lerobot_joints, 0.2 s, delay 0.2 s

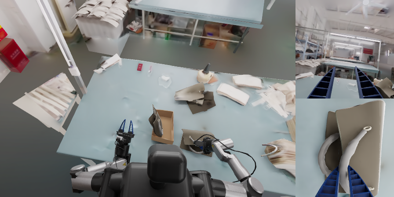R joints 3 -72 5 -111 109 -61 26, 336 -375 111, 30 19 -94, 95 -15 27, 16. L joints -10 60 -56 -125 -97 69 -41, 393 194 370, 88 -15 46, -24 -96 16, 40. Camera -89 46 1387, 56 2 -83, 4 -100 1
{"right_j1.pos": 3.0, "right_j2.pos": -72.3, "right_j3.pos": 5.1, "right_j4.pos": -110.9, "right_j5.pos": 109.2, "right_j6.pos": -60.9, "right_j7.pos": 25.6, "right_grip.pos": 16, "left_j1.pos": -9.5, "left_j2.pos": 60.2, "left_j3.pos": -55.8, "left_j4.pos": -124.5, "left_j5.pos": -96.5, "left_j6.pos": 69.2, "left_j7.pos": -40.8, "left_grip.pos": 39}

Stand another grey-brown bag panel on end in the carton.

{"right_j1.pos": 15.1, "right_j2.pos": -69.8, "right_j3.pos": -9.3, "right_j4.pos": -118.8, "right_j5.pos": 97.3, "right_j6.pos": -53.3, "right_j7.pos": 24.0, "right_grip.pos": 0, "left_j1.pos": -9.5, "left_j2.pos": 60.2, "left_j3.pos": -55.8, "left_j4.pos": -124.5, "left_j5.pos": -96.5, "left_j6.pos": 69.2, "left_j7.pos": -40.8, "left_grip.pos": 40}
